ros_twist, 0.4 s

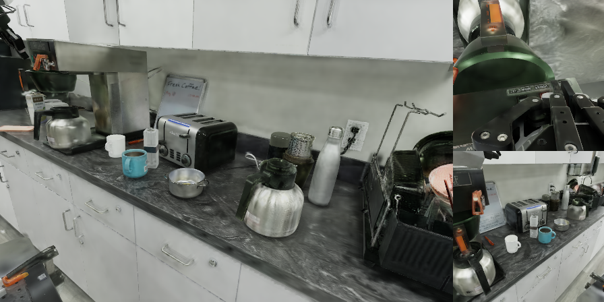R 340 724 378, 46 27 -84, -21 96 20, 7. Camera 121 -472 396, 74 57 -34, 63 -77 9

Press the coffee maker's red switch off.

twist: {linear: {x: -0.017, y: -0.006, z: 0.094}, angular: {x: 0.00, y: 0.01, z: 0.00}}
gripper: {position: 0.007}
